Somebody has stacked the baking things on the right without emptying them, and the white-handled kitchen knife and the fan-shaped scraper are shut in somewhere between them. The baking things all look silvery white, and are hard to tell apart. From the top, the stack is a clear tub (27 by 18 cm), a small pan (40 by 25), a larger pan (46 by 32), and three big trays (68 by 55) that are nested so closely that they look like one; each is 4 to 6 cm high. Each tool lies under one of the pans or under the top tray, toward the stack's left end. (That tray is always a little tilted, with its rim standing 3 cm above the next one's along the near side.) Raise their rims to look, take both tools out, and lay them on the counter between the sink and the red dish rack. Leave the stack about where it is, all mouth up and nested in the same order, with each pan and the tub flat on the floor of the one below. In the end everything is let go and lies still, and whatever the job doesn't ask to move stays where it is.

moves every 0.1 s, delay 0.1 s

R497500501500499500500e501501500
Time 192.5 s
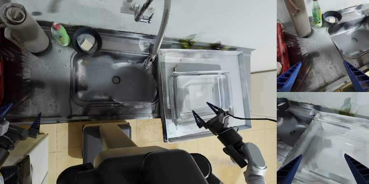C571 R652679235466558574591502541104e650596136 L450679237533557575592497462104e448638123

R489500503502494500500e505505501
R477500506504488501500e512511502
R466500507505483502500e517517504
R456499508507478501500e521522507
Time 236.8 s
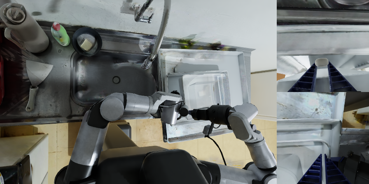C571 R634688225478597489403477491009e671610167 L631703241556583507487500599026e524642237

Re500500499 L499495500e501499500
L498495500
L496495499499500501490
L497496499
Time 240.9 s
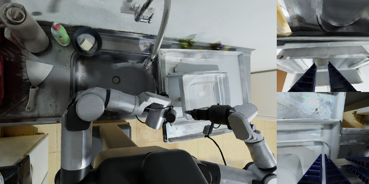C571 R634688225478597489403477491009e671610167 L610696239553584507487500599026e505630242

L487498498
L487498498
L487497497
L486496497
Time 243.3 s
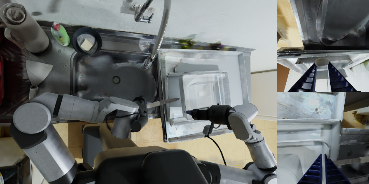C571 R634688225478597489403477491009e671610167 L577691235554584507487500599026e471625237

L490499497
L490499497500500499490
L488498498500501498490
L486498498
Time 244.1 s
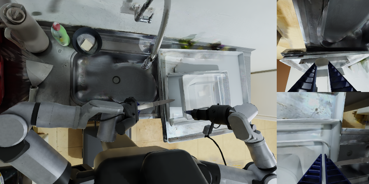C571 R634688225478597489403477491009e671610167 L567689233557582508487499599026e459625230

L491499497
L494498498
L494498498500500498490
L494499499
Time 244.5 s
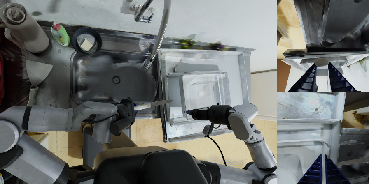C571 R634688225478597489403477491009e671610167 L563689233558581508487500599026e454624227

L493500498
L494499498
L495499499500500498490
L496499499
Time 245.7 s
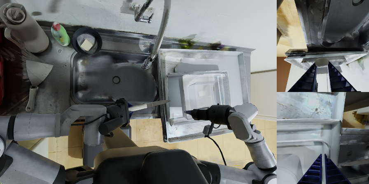C571 R634688225478597489403477491009e671610167 L558688232561579508487499599026e447623220

L497500499
L497500499499500499490
L498499499
L498499500
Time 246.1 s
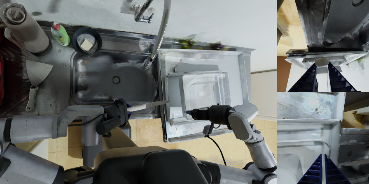C571 R634688225478597489403477491009e671610167 L556688232561579508487500599026e446623219

L498499500
hold
hold
hold
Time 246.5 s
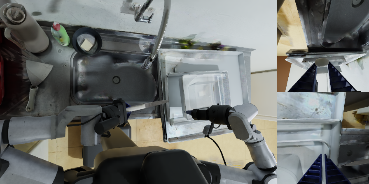C571 R634688225478597489403477491009e671610167 L556688232561578508487500599026e445623218

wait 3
L500500499500501499490e499501499
L501500498e499504500
L503501496500502499490e500509502
L505501493501504499490e501513504
L506500492501505499490e501518504
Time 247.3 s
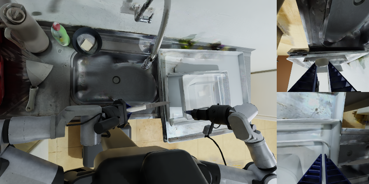C571 R634688225478597489403477491009e671610167 L556688231563578507489500599026e445626218

L507499491500506498490e500522504
L508498492500506497490e500526502
L507497495501505496490e499530500
L506494496501504495490e498534497
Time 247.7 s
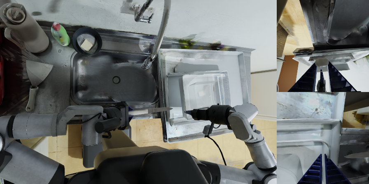C571 R634688225478597489403477491009e671610167 L559688227565576502498499600026e445635219

L505493498501503494490e498537494
L503492502501502493490e498540490
L499492506501500493490e497542485
L494492511501497493490e497542479
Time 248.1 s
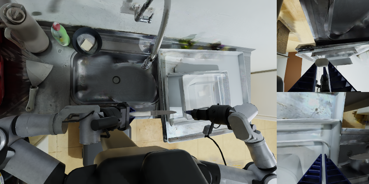C571 R634688225478597489403477491009e671610167 L560685226571570500502497600026e444650216

L488494515501495493490e497542473
L482496518501493494490e497541468
L475500521501491495490e498539463
L468504522501489496490e499536457
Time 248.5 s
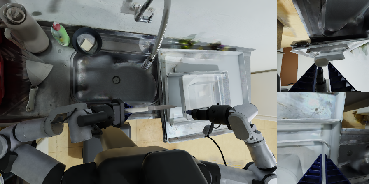C571 R634688225478597489403477491009e671610167 L555683232577564507495495600026e443667205

L461509521499487498490e500532453
L455514519498486499490e502527451
L450518515498485501490e503522448
L445522509497484503490e504517447
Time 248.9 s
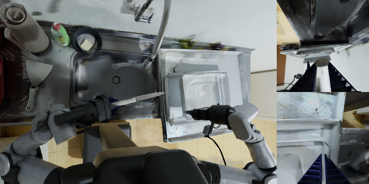C571 R634688225478597489403477491009e671610167 L539687240575562520478496597026e444679187

L443524503497485504490e506512448
L444525497496486505490e507507450
L446525492495486506490e508503454
L449523488495487506490e508500458
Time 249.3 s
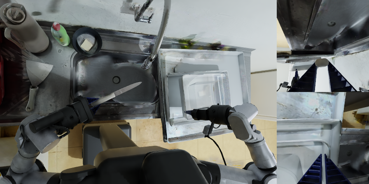C571 R634688225478597489403477491009e671610167 L516697241566568532458498591026e446683167

L454520485495489506490e508498463
L460517484495491506490e507496470
L468513485495493505490e506496476
L477509488497495503490e505497482
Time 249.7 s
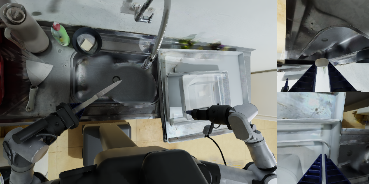C571 R634688225478597489403477491009e671610167 L498704235554576536446499584026e449683153

L486505493498497502490e504498488
L494503497e502499495
hold
hold
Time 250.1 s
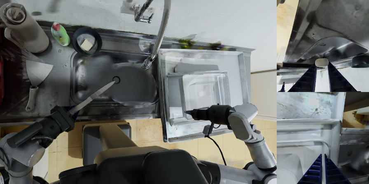C571 R634688225478597489403477491009e671610167 L494706233551578536442500582026e450682149

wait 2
L495503504501493498490e508503491
L479512513502478495490e525507473
L456521516503461494490e544508455
L436527507503452496490e556503448
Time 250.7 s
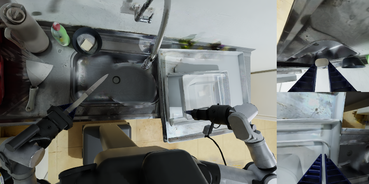C571 R634688225478597489403477491009e671610167 L487710237545575549426501567026e457683142

L431525492502455500490e556497454
L450516486501470502490e540495471
L480505491501488501490e517497488
L497499498
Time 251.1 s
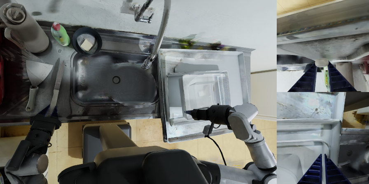C571 R634688225478597489403477491009e671610167 L464718235514574566402500521026e475683127

L501498501
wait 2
R501503501501500499492
R501506501501500497492
R503510501501500496492 Le492492496
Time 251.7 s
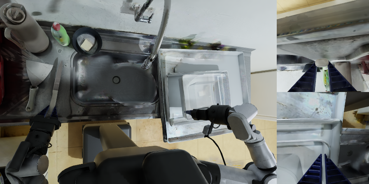C571 R634689225479597490403478491008e671610167 L464718235514573567402500520026e475683126

R503512500500500496492 Le490490495
R503514500500500496492 L500501498
R502515499500500496492
R501510499
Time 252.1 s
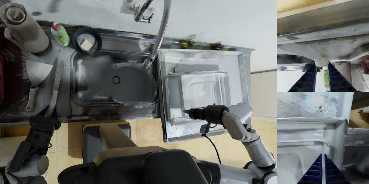C571 R635694226485598491402484491008e671610169 L464718235514573567402500520026e474681125

R500510498500500497492 L500504500e492492496
R499513499500500496492 L500507500e493492496
R499512498500500496492 L500509498
R498512498500500496492 L500508499
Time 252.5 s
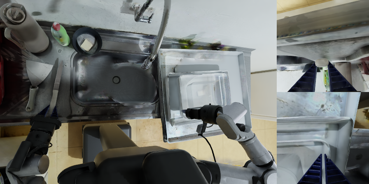C571 R635698226489599491401489491008e671610171 L464719236514573567402500520026e473679124

R498514499500499496492 L499510500
R498511499 L499508500e495495498
R498510499500500498493 L500506500e494494498
R498512499500500496492 L500508498
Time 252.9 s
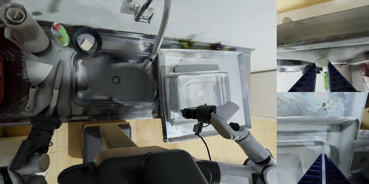C571 R635702226494599492401494491008e671611173 L464722236514573567402500520026e473679124

R498511498500500497493 L499507499
R498509498500500498493 L499505499
R498505499500500499514 L499504499499500500533
R498502499499499500510 L499503499499500500533e493494498
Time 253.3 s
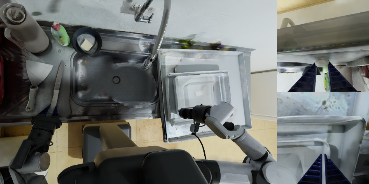C571 R635706225498600492400498491009e671611176 L464724236514573567402500520028e473679123

R499500499500500500507 L499502498499500500528e493493498
R501499500 L499502497499500500508
R501489500 L500493498500500499500
R501479501 L500484499501500499500
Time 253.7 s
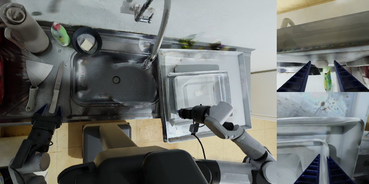C571 R634706225498600491400497491017e671611176 L464723236514573567402500520058e472677123

R501469503 L499473501507500499500
R501464503 L500468501511500499500
R501461504501499500540 L498465500512499498523
R501459504501500500540 L499462501513500498523e510483485
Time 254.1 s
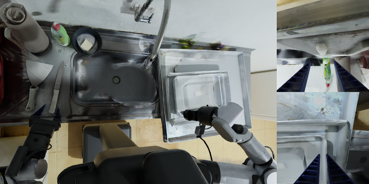C571 R634694224498600490400497491023e671610173 L465713236516565574402501521062e474674119

R501475504502500500530 L497478500508499499513e505487490
R501492503502500499511 L498494499
hold
hold
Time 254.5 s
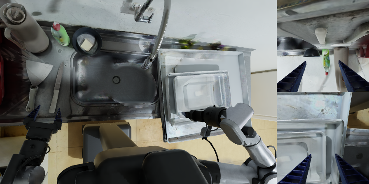C571 R634686225498600491400497491059e671610171 L464706236517558580402500520080e476671116

hold
hold
hold
hold
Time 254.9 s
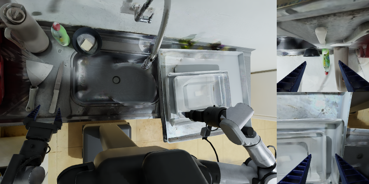C571 R634685225498600492400498491059e671610171 L464705236516558580402501520080e476671116

hold
hold
hold
hold
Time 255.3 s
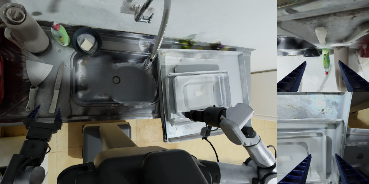C571 R634685225499600492400498491059e671610172 L464705236516558580402501520080e476670116

hold
hold
hold
hold
